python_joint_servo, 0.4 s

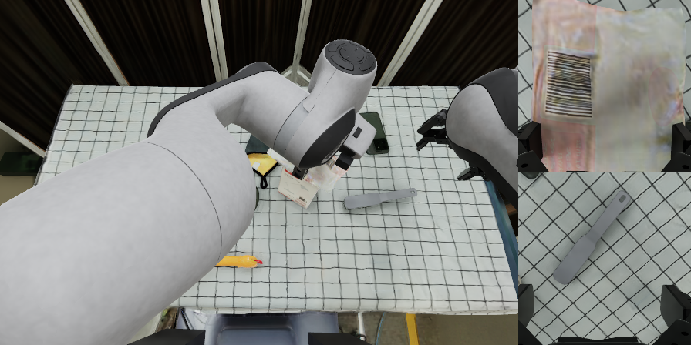R joints -6 -16 -7 -133 -2 118 -14, 448 -357 301, 0 0 -100, -68 -74 0, 85. L joints -31 15 -7 -111 2 126 39, 486 -115 205, 0 0 -100, -85 53 0, 77. Camera 200 -1 824, 38 1 -93, 2 -100 0
right.servo_j([-0.098, -0.275, -0.129, -2.325, -0.038, 2.052, -0.242])
right.gripper.move(0.085)
left.servo_j([-0.533, 0.259, -0.120, -1.941, 0.038, 2.201, 0.679])
left.gripper.move(0.077)

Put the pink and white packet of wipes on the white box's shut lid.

left.servo_j([-0.535, 0.261, -0.120, -1.942, 0.039, 2.204, 0.678])
left.gripper.move(0.085)
